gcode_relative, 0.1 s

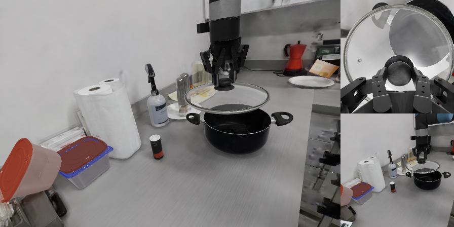R 509 63 286, -1 0 -100, -61 -79 1, 43. Camera 318 522 430, 61 -65 -45, -77 -63 -13

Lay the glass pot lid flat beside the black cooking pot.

G91 G1 X0.0 Y0.0 Z0.0 A0.0 B0.0 C0.0 S3.1
